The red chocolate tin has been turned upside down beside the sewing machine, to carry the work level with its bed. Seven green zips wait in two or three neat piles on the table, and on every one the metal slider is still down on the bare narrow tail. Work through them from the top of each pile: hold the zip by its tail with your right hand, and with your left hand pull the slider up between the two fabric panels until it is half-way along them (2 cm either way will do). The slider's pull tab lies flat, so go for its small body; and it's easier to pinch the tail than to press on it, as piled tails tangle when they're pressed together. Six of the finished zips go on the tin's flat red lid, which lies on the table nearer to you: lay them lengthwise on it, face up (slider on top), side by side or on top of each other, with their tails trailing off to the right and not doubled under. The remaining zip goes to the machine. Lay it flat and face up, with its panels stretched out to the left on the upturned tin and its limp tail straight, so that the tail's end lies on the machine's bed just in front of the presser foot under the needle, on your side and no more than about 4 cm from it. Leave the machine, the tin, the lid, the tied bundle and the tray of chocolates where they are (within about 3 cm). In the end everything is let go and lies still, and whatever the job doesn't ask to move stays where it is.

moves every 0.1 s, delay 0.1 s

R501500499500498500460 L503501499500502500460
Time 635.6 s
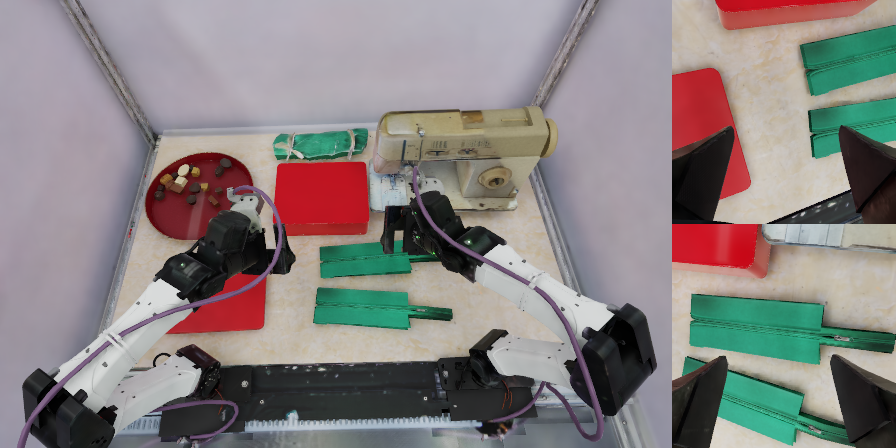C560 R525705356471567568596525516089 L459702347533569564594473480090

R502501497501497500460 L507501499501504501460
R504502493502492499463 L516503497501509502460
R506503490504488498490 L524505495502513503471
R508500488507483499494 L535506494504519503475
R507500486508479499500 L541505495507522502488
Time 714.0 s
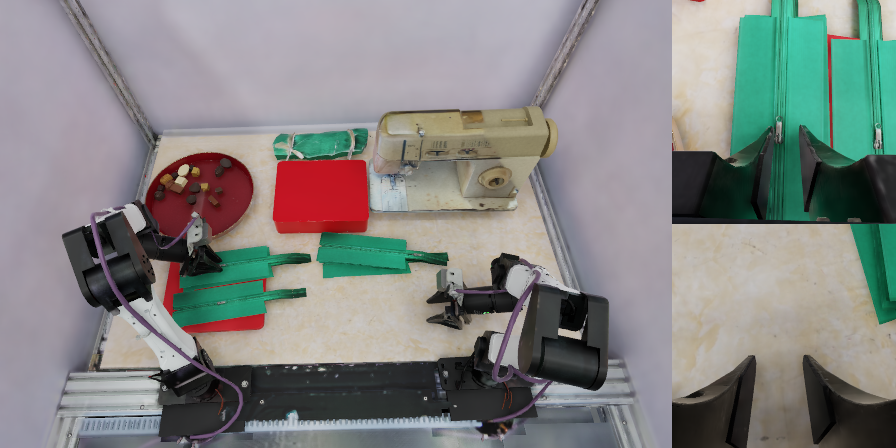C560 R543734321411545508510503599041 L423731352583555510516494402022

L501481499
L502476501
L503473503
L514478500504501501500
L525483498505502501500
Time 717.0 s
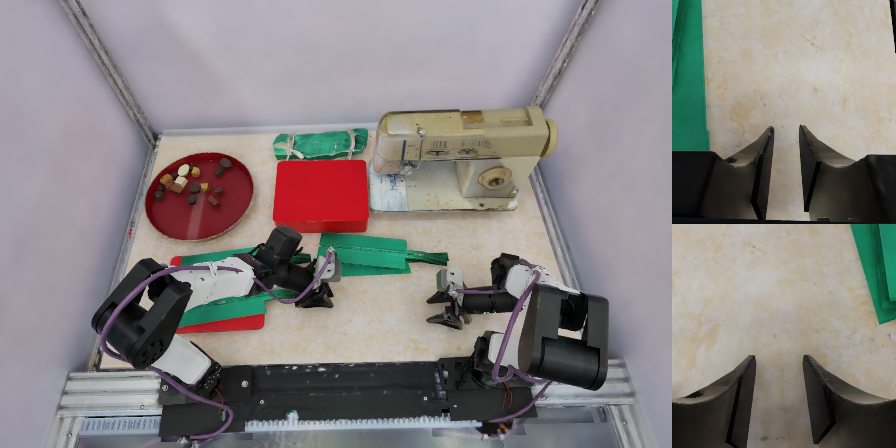C560 R543734321411545508510503599041 L492733328581558491496490401022

L557486510510499493500
L550482511510499492500
L551481513510498491500
L553481513509497491500
L561482509509499491500
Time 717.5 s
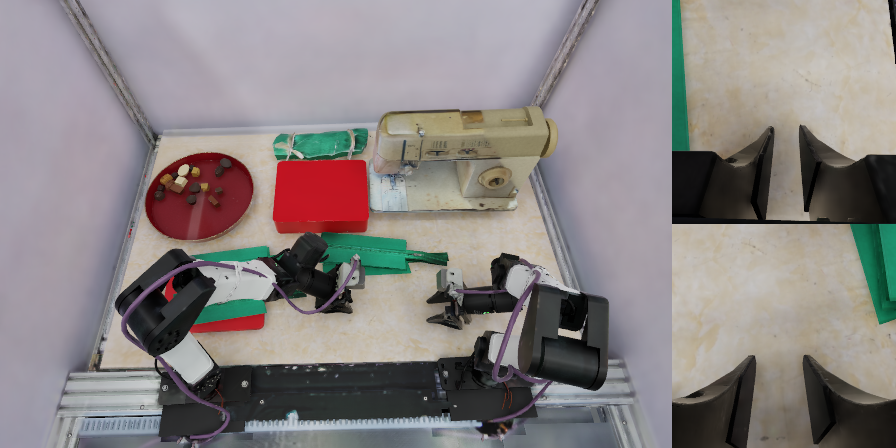C560 R543734321411545508510503599041 L504735325580559489494491401022

L553482508509499491500
L549482509509498490500
L546483510508497490500
L547484509508498489500
L546484507508499489500
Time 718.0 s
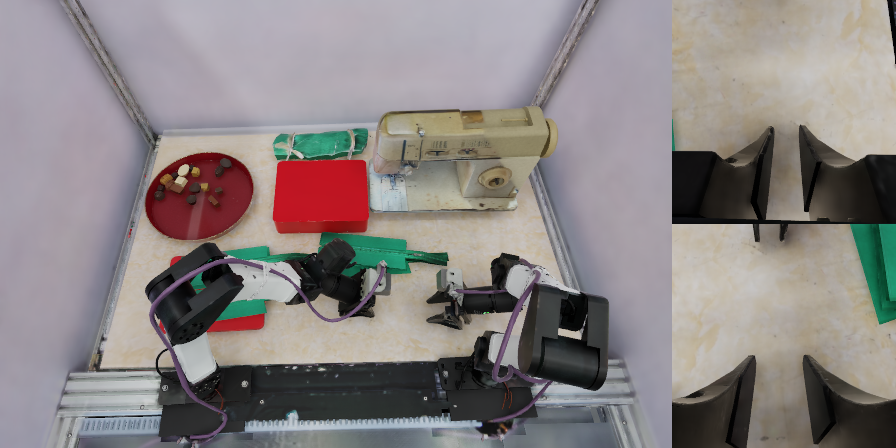C560 R543734321411545508510503599041 L518738323579560488491492401022

L541482508508499489500
L536481509507498489500
L532482508507498490500
L529483507506498490500
L529484506506498491500
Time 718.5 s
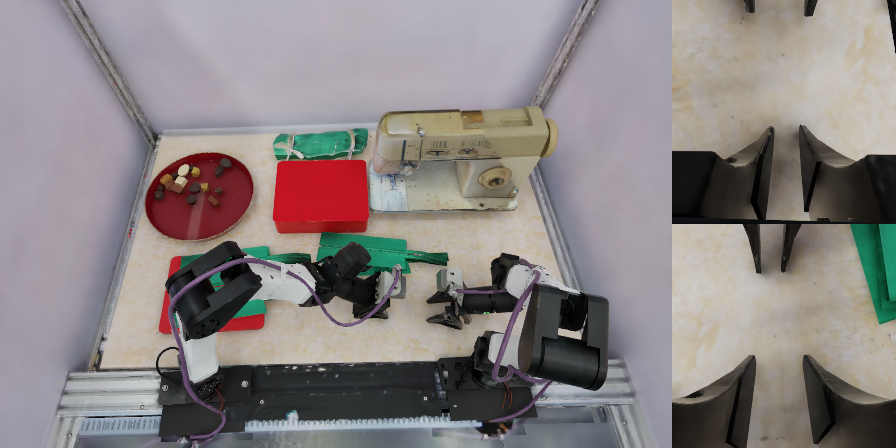C560 R543734321411545508510503599041 L524738322580559488490494401022

L528485505506498491500
L528486504505499492500
L525486504505499492500
L522486505505498492500
L518486504504498493500
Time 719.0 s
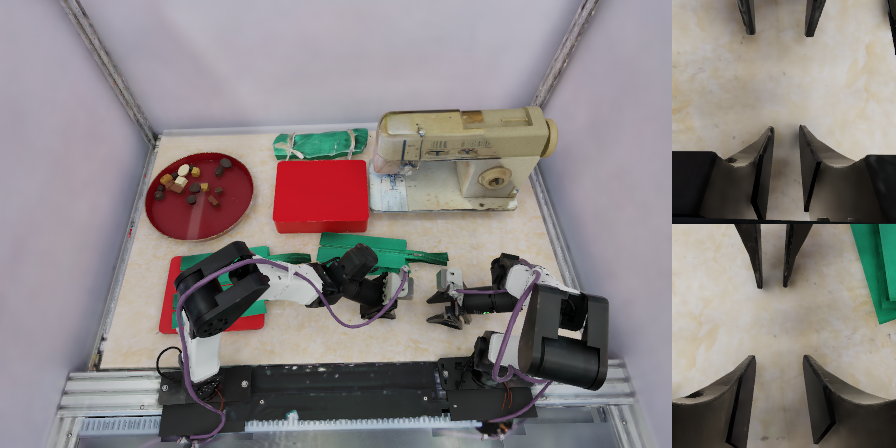C560 R543734321411545508510503599041 L528738322581558488489496401022

L517486504504498493500
L517486504504498493500
L517486504504498493500
L516486505504498493500
L513487506504499493500
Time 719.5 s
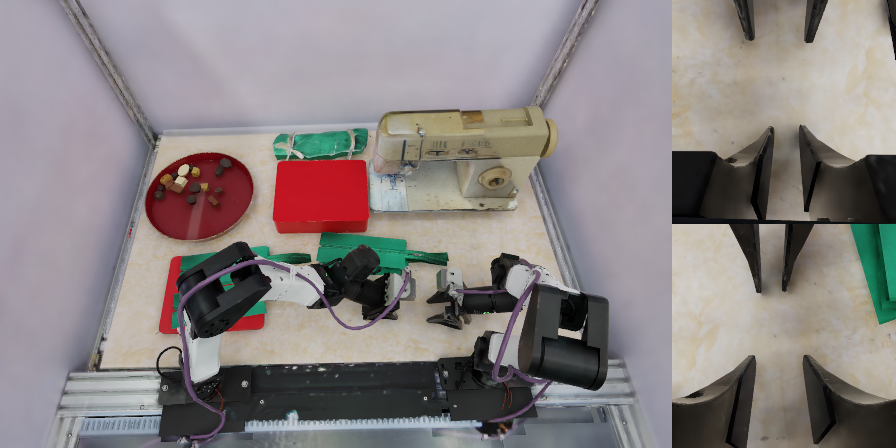C560 R543734321411545508510503599041 L529738322581558489490496401022

L511487507504499493500
L509488506503500494500
L506491504502500496500
L503494502
L500498500
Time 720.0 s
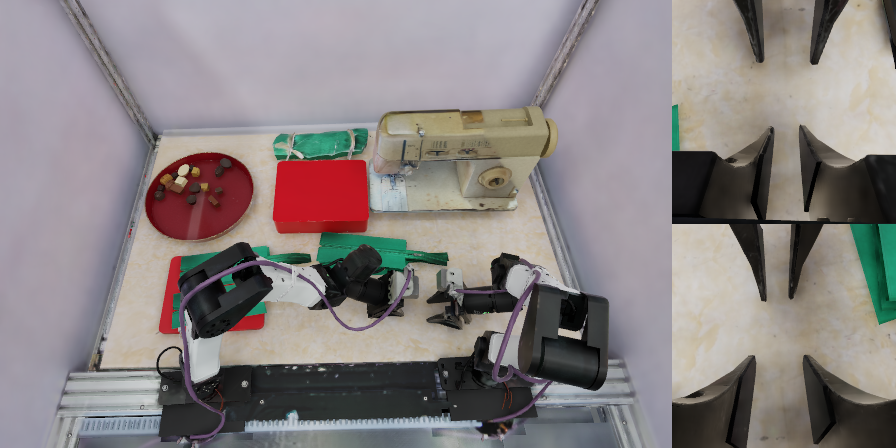C560 R543734321411545508510503599041 L533735323584553492491500400022

L499500499
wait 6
R500485500 L499486499
R500471500 L499471499
R500463499 L499462499
R498463494 L500454500
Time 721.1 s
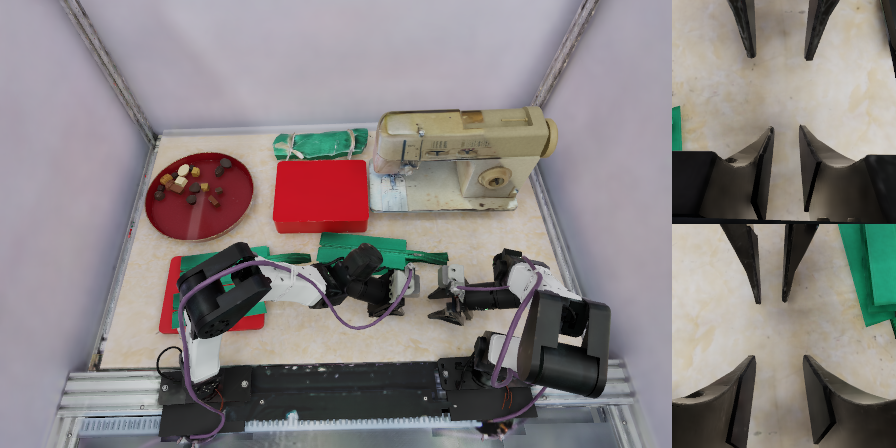C560 R543730323411545510510498599041 L533733324584554492491499400022

R498478497493500502500 L500466508
R498489505492500503500 L498484516
R500497521493501503500 L496498528499502504500
R501500532494501503500 L495505538498502505500
R501499535498501503500 L495510538498502505500
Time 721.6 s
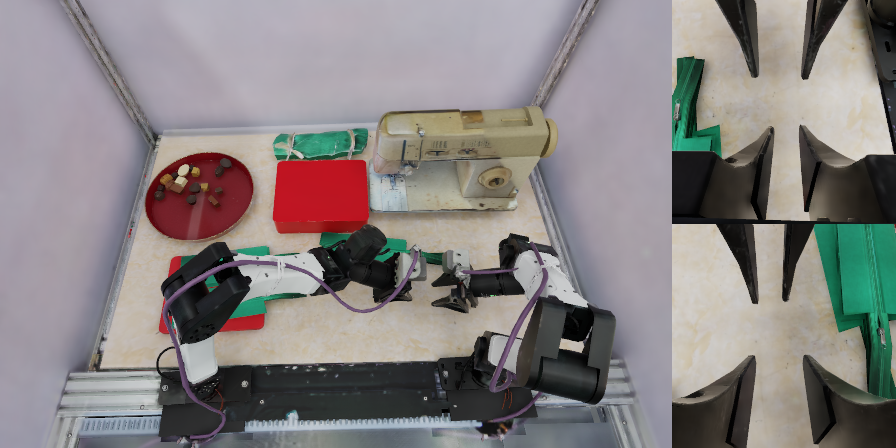C560 R544722328411545509510502599041 L536720329586550493491502400022

R501498540501502503500 L495514536498503506500
R500497541502502503500 L495514533498505506500
R499497538501502503500 L497511531498505505500
R499499536501501503500 L495512530498504505500
R498501530501501503500 L493515523497504505500
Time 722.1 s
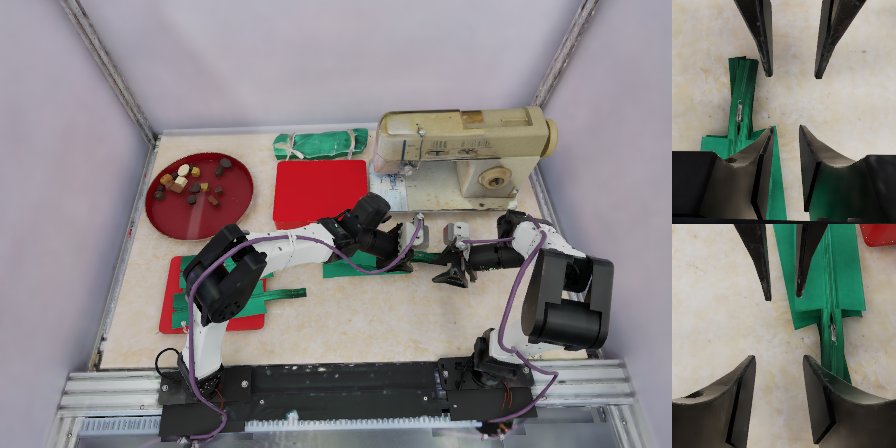C560 R547723344411544510512503599041 L538721348585553494491502400022

R498502525500501504500 L494516518497504504500
R497501521500501504500 L494516514497504504500
R497500518500501503500 L494514511497504504500
R497499515501501503500 L494511509497503503500
R496498510 L495509505497503502500
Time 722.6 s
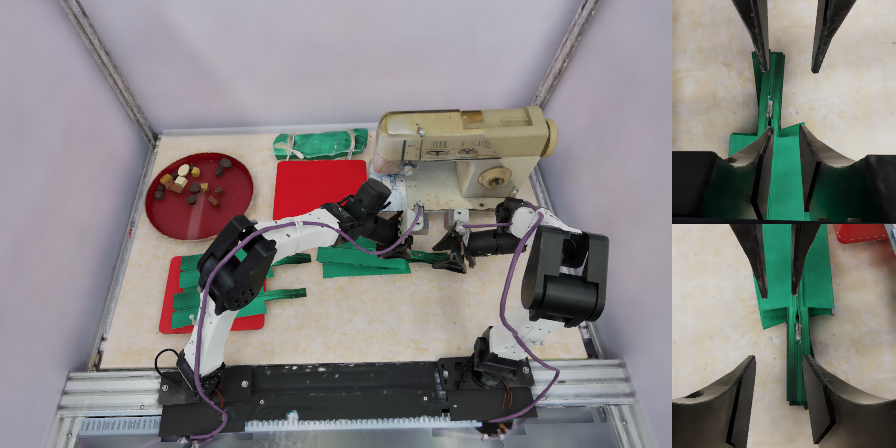C560 R548725352411543511513503599041 L539723355583555492489502401022

R496499507 L494511504497503502500
R496500507 L494512504497502502500
R496502508 L495514506497502502500
R496502509 L494514506497502502500
R496501507 L495512505498502502500
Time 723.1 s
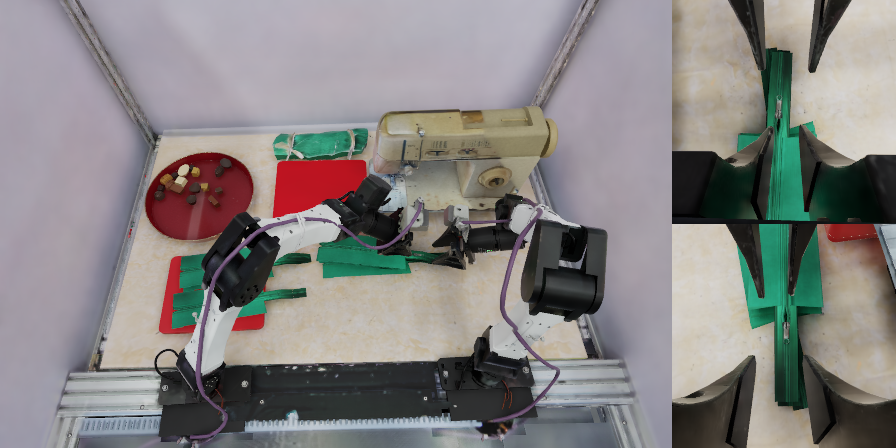C560 R548726354410543511514503599041 L539724357583555491488501401022

R495499505 L494510503498502502500
R495498503 L494508500498502502500
R495497502 L495507500498502502500
R495497501 L495508499497502502500
R495497501 L494508500497501502500
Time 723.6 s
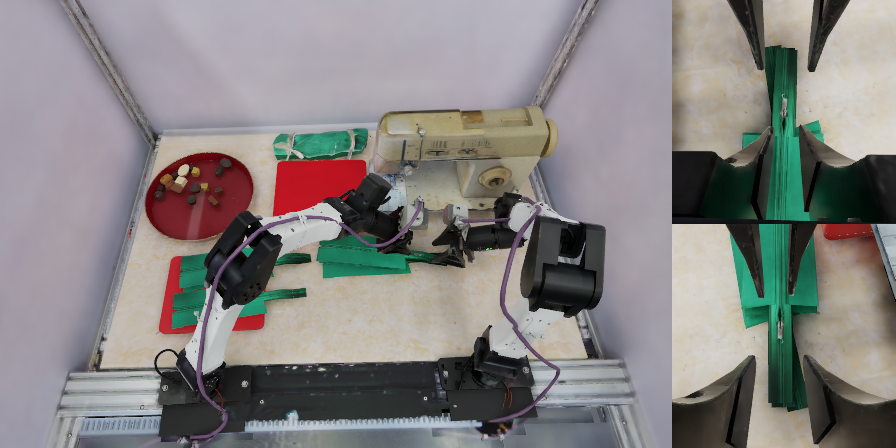C560 R548726356410543511514502599041 L539725358583555491488502401022

R496498501 L494508499497501502500
R497499501 L495506499
L498503498
hold
hold
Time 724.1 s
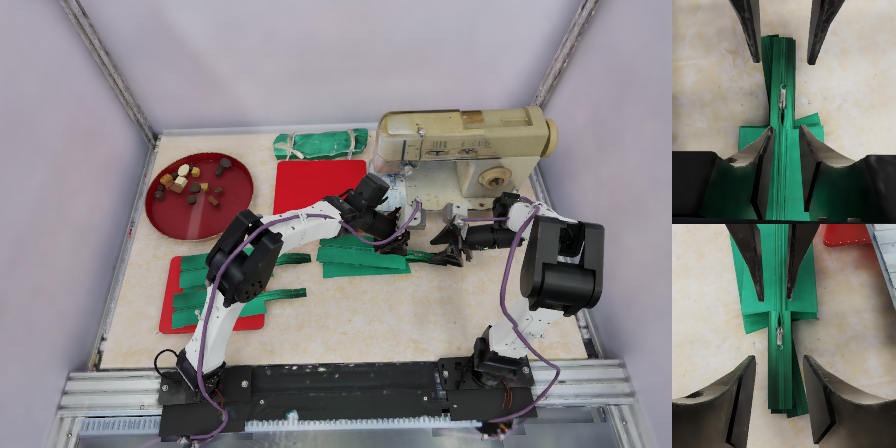C560 R547726356409541511514503599041 L537727358581557488487499401022

hold
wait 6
R498502500500500502500 L509501501501501499500
R496504500500501503500 L516502501
R495504500500501503500 L515503501
R494507499500501503500 L514507499500501500500
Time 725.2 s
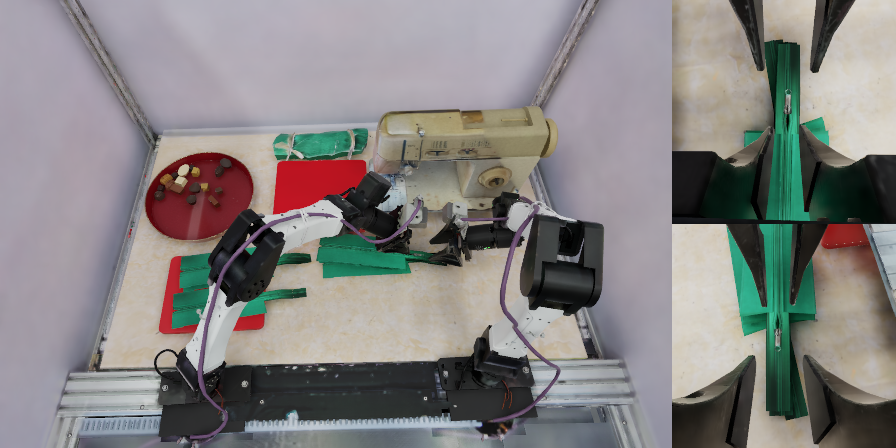C560 R547726357409540512514501599041 L539727360582556489487500401022

R494510496499501503500 L514508496
R494513493498501504500 L515506497500502500500
R495513493497501504500 L514506497
R496510494498500503500 L510505497
R497510494 L506506496
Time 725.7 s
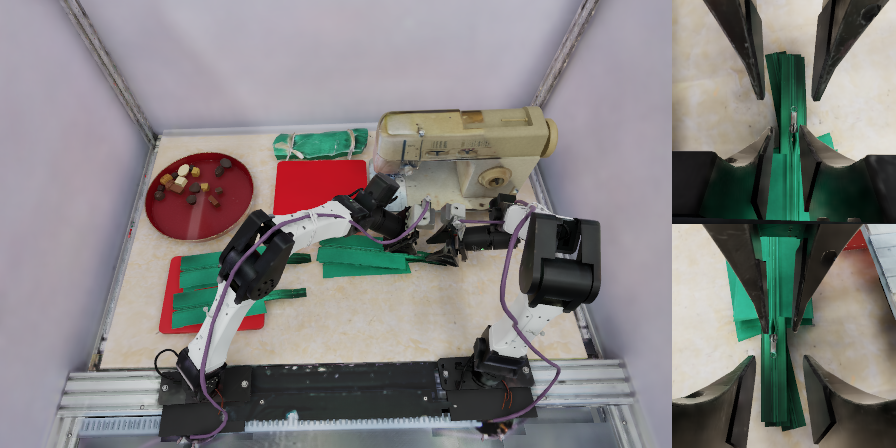C560 R545728358408537513515501599041 L544729360582555488485501401022

R498511493 L503507495
R498512492 L503508495
R498512491 L503508495
R498510491 L503508496
R499508492 L503506496
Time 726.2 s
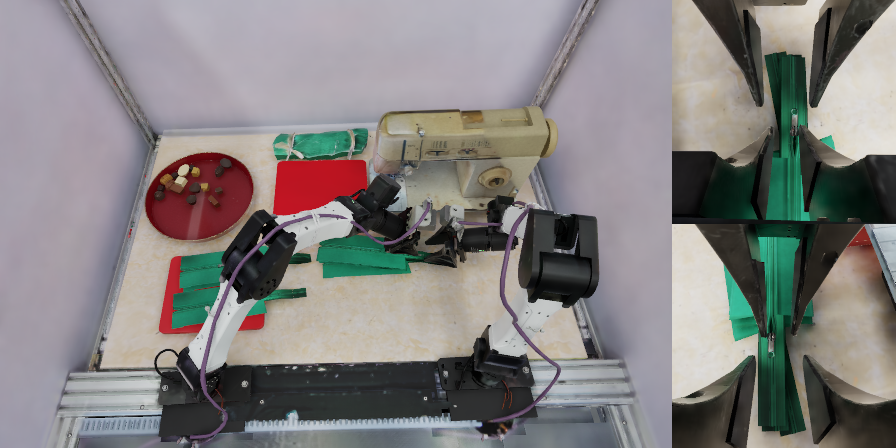C560 R545731358408537513514501599041 L544731360582556487484500401022

R499506492 L503505496
R498506491 L503505496
R498505491 L503505496
R499505491 L502505496
R499504492 L501505497
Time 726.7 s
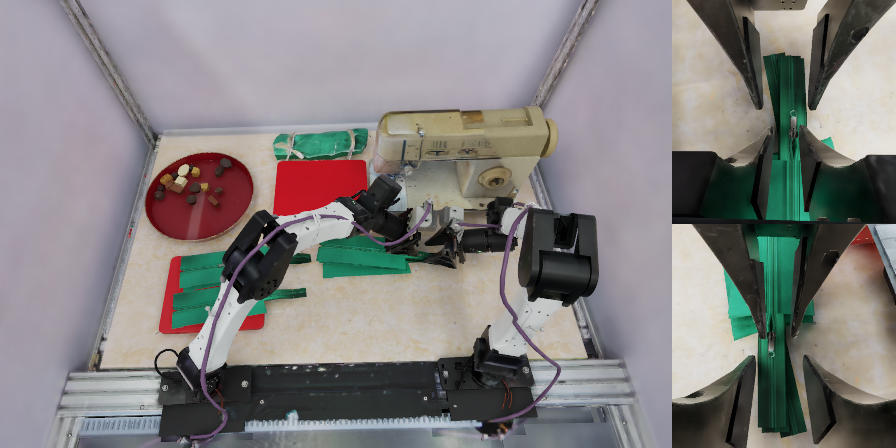C560 R545731358408536513514502599041 L545731359582556487484500401022

R499502496 L499504499
R500501498 L498504500
L497504500
L497503500
L498502501
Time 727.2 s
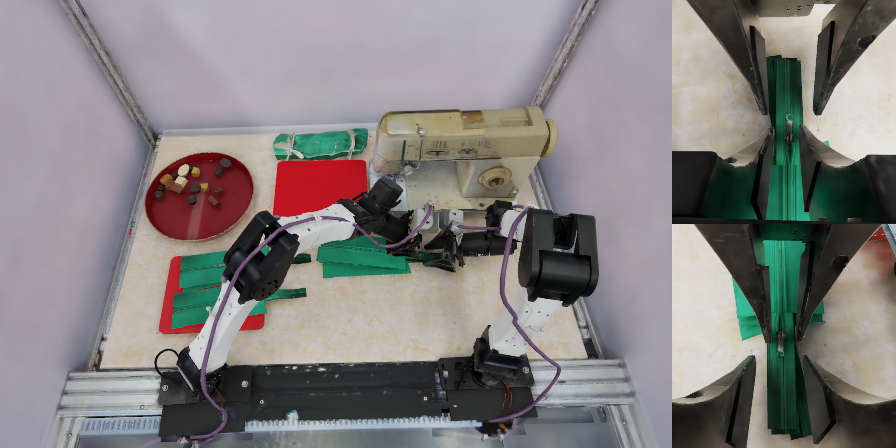C560 R544732356407536512514503599041 L545732358582556486484500401022

L499500502
hold
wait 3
L499500500500500501495
L499500498500500501495
L499501498
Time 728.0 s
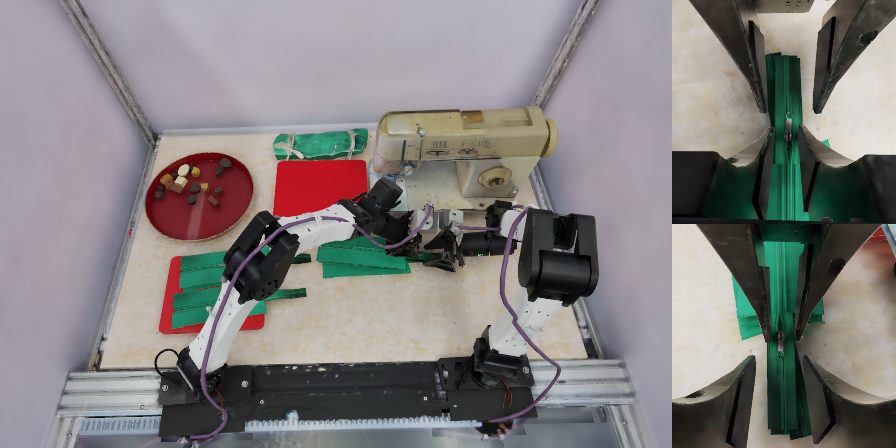C560 R544732356407536512514503599041 L545732359582556487484500401017

L499503498
L499503498
L499504498
L499504498
L499504498
L499504498
L499503498
L499503498
L499503498
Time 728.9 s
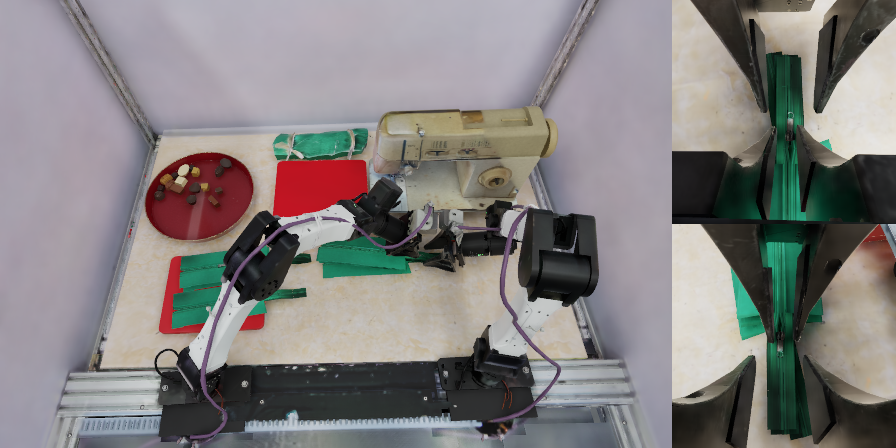C560 R544732356407536512514503599041 L545732359582556487484500401017

L499503498
L499503498
L499503498
L499502498
L500502498
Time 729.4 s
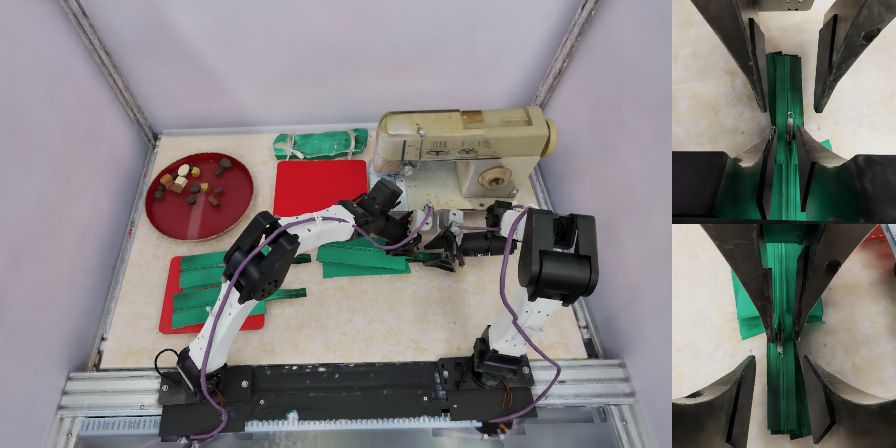C560 R544732356407536512514503599041 L545733359582556487484500401017

L499502498
L499502498
L499502498
L500502498
L500501499
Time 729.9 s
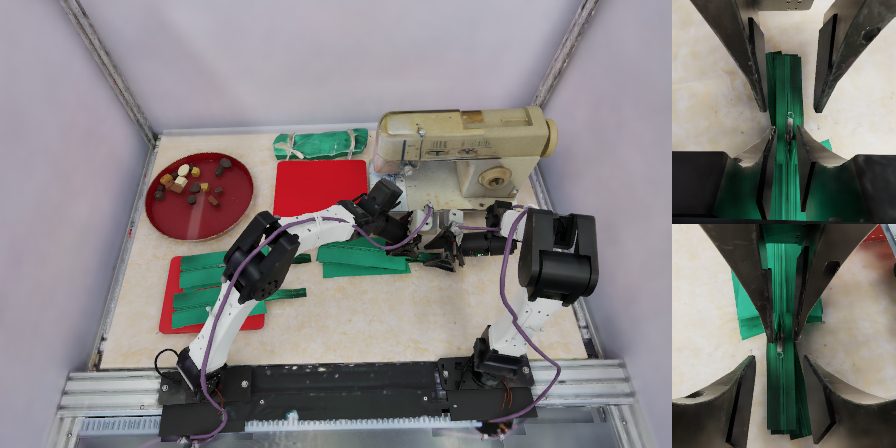C560 R544732356407536512514503599041 L545733359582556487484500401017

L499501499
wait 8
L500501499499500500483
L500501499499500500483
L500501499499500500485
L500501500500500500485
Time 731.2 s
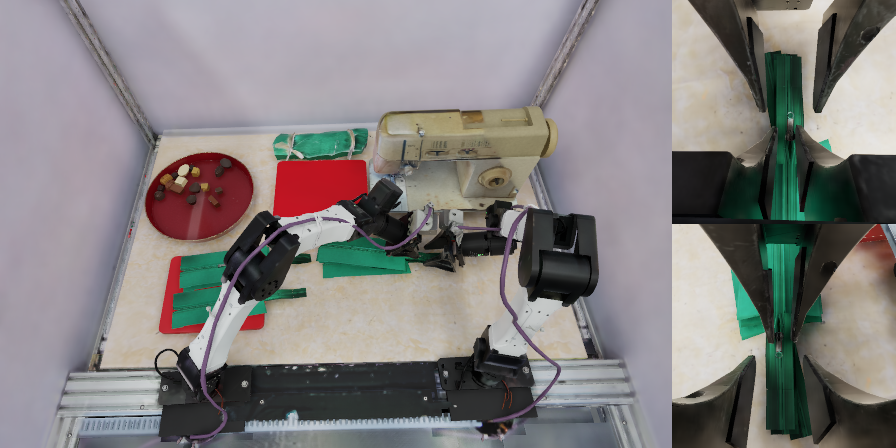C560 R544732356407536512514503599041 L545733358582556487484500401015

L500501500500500500485
L500493500
L500485500
L500485500
L500485500
L501485501
L502485502
L502485502
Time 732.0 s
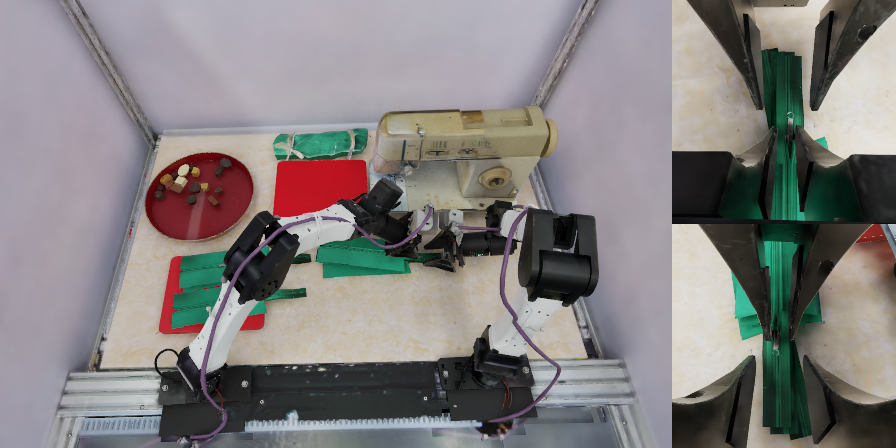C560 R544732356407536512514503599041 L544733358581557486484498401015

L502485502
L502485502
L502486503502500498490
L503486503502500497490
L503486504503500497490
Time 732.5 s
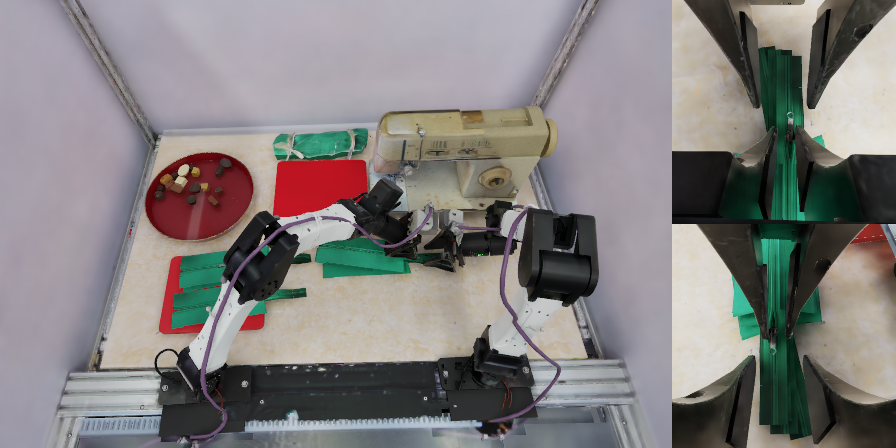C560 R544732356407536512514503599041 L544733357580558485484496401015

L504487504503500497490
L504487504503500497490
L504489504503500497487
L504491504502500497493
L504492504502500497493
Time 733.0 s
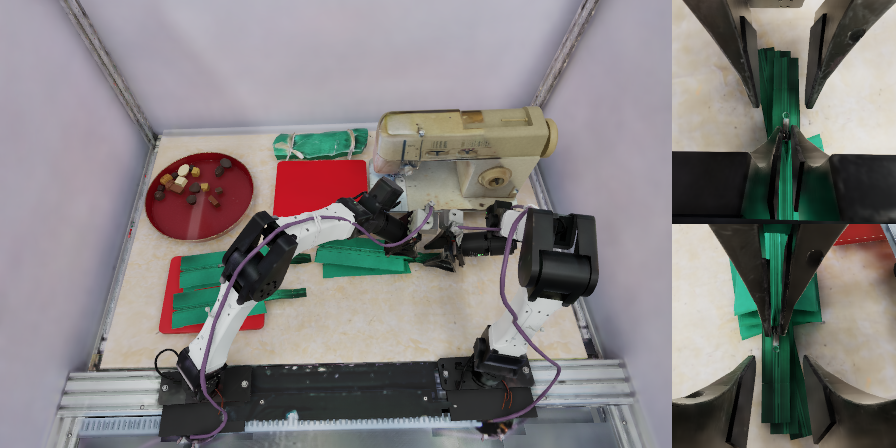C560 R544732356407536512514503599041 L543731357580558485484497401008

L504492504502500497493
L504493504502500497493
L504494504502500497493
L503496503
L502498502
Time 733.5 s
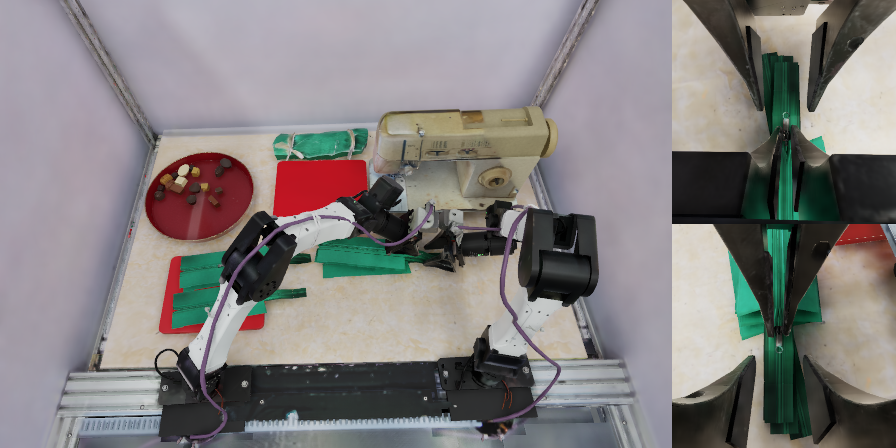C560 R544732356407536512514503599041 L544730358581557486484499401008

hold
hold
hold
hold
L499501499
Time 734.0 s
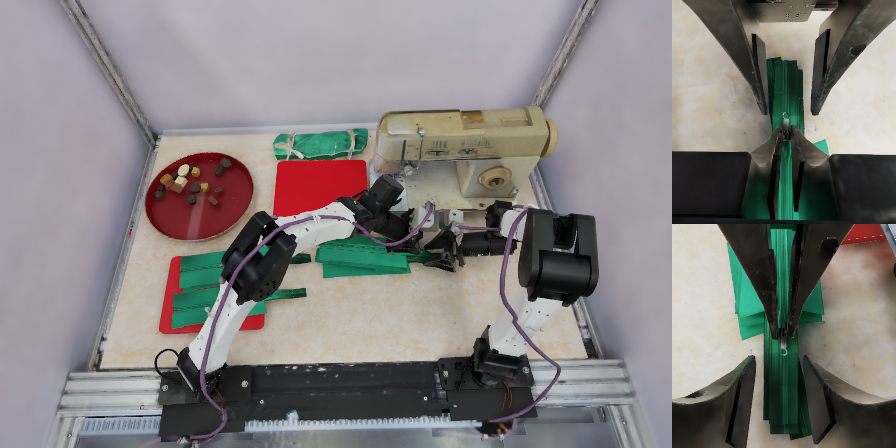C560 R544732356407536512514503599041 L545729358582556487484500401008

R500500500500500500460 L499501499
R500500500500500500460 L499501499
R500500500499500500471
R500500499499500500476 L499501501
R500500499499500500475 L499502501
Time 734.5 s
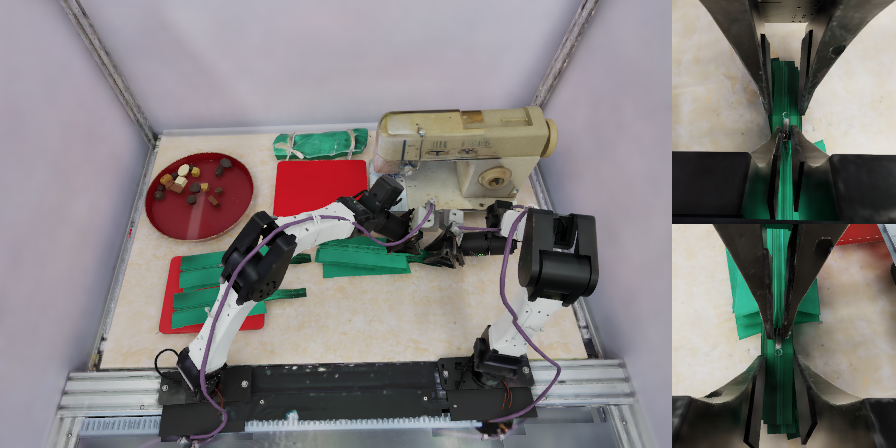C560 R545732357407536513514502599025 L545729358582556486484499401008

R500500499499500500475 L499501500
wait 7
L493501501
L488501502
R500499499 L474500503
R500498501 L461499504
R501498502 L461499506
R503496502502500497490 L455496507
R506494502502501495490 L452493508
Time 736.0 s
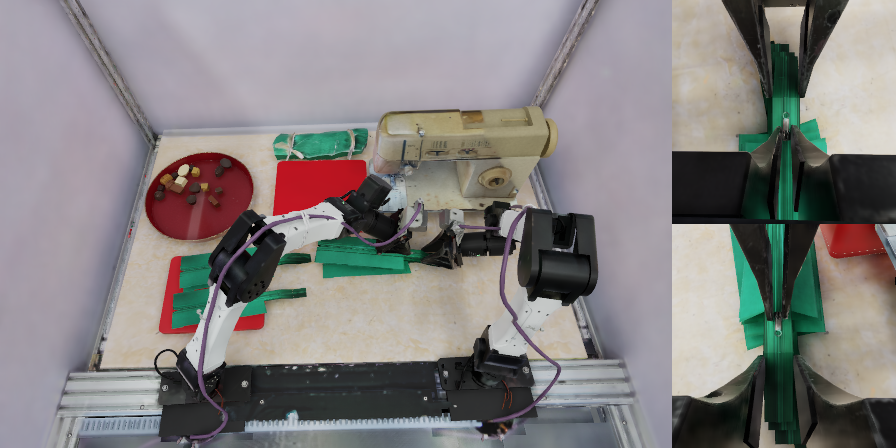C560 R542730355405530511513504599025 L537727357582555486484499401008

R507491501501501494490 L446489508
R510494502502501491490 L448493510499499503493
R515490503502501488490 L437489512498497505493
R514483501501501488490 L435481510497498505493
R510477497501500490490 L447475504498499503493
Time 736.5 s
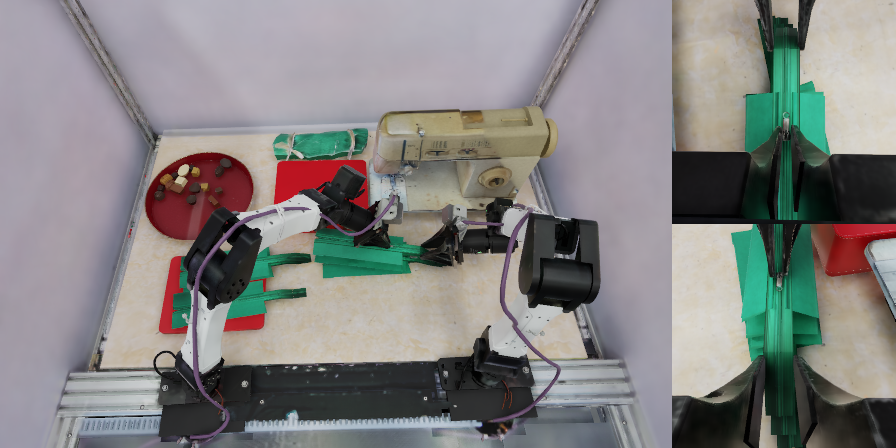C560 R542724355405529512514504599025 L522721360583555486484500401008

R509474496501500492490 L459472501
R508485496500500492490 L474483499
R508494496499500493490 L485493498497501502493
R507501498499500493490 L492500498497501501493
R506501500501500494490 L495500500
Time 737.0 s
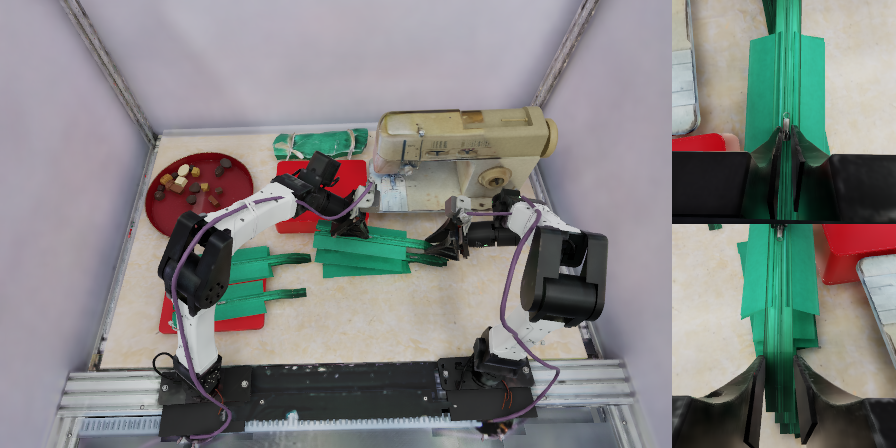C560 R543717354406531512514504599025 L512713361582556487485500401008

R505500502502500495517 L495500501
R505499503502500495517 L495499501
R505499503503500495517 L487499498499500500493
R504497504504500496500 L479500494498499500493
R503496505504501498500 L467502486496498501493
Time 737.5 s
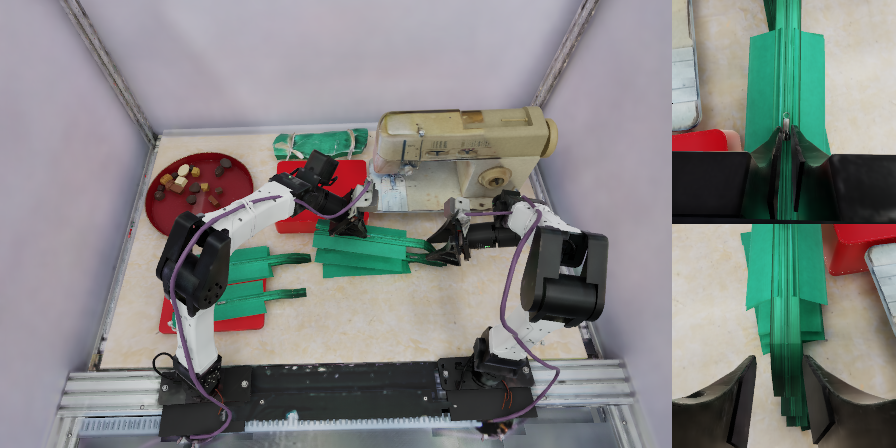C560 R544718353407535511513506599041 L510711361582556489486502401008

R501496505503501499500 L458507480494497502493
R500498504 L462509481494497502493
R500500504 L462510478493498502493
R500500503 L461511476492498502493
R500500502 L456513473491498503493
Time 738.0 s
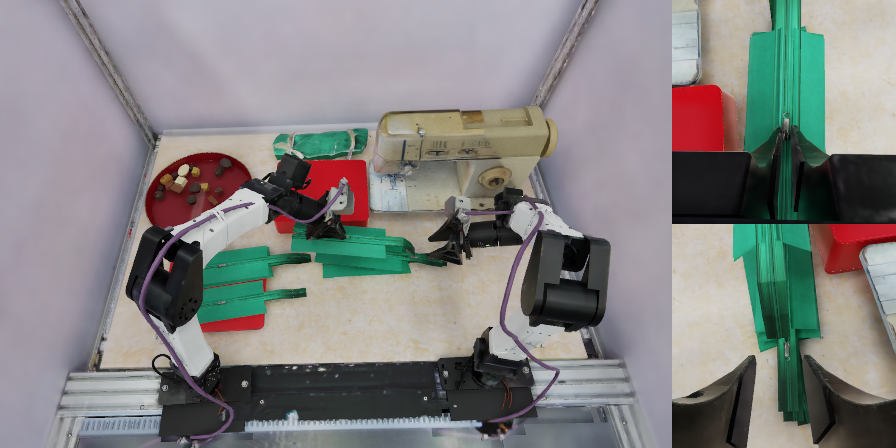C560 R544717354408536512514504599041 L498709359582557495492503400008

L467513477491499502493
R500502501 L468511476491499502493
R500504501 L467512474490500501493
R500505501 L458514470489499502493
R500505500 L468513475490499501493
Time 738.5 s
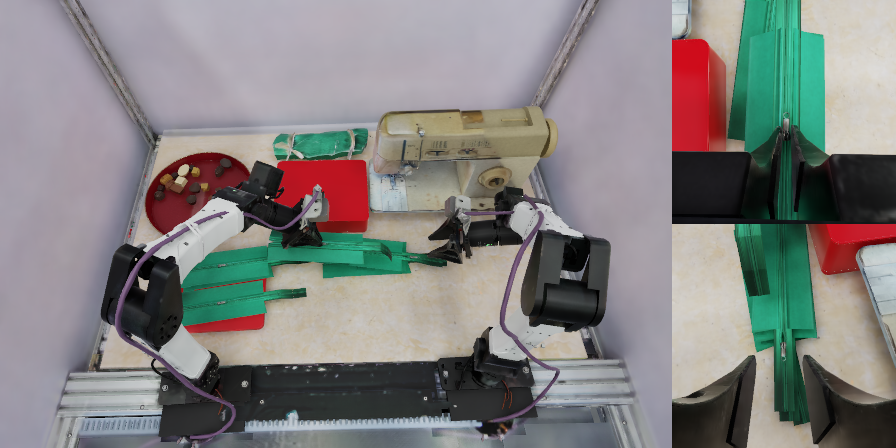C560 R544717355408537513514502599041 L482709354581558499498502400008

R500510500 L469511473490500501493
R501515500498500499500 L468512470489500501493
R502520500 L459513468488499501493
R501517498 L469512472488499500493
R501520497497500498500 L471511470488500499493
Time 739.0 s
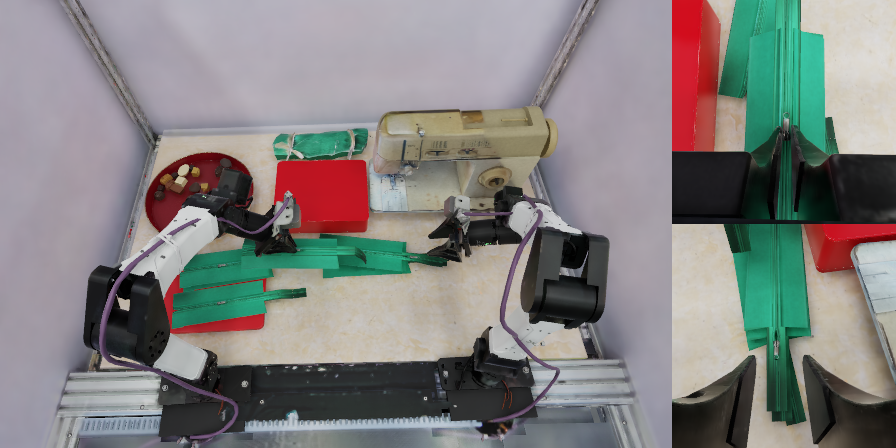C560 R545718356408537513514501599041 L469709351580560503503502400008

R502523495496501498500 L470511467488500499493
R502528495496501498500 L461511465487499499493
R501526492495501499500 L472509469488499499493
R501523493495500499500 L474509468488501498493
R501520493495500499500 L474510465487501497493
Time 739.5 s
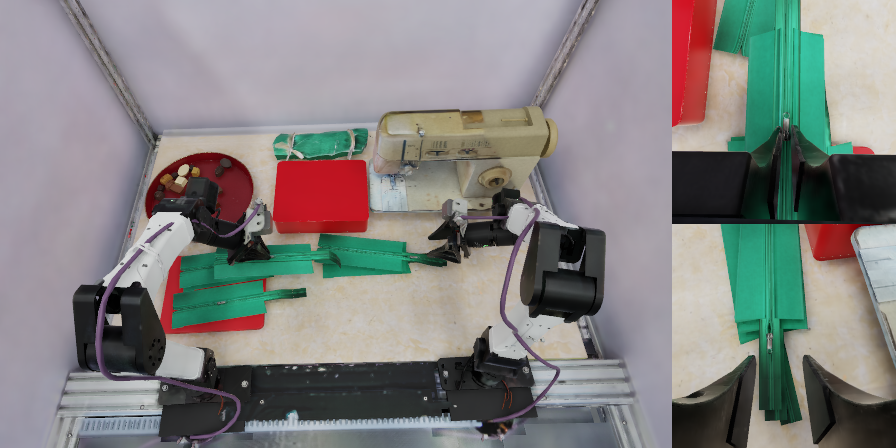C560 R546723358409539514515499599041 L456709347578562507508501400008

R501520493495500499500 L465511464487499497493
R501517492496500499500 L475509468487499496493
R500514491496500499500 L479513466487500496493
R500512490496500500500 L479518466487501496493
R499512489495500500500 L472523465487499496493
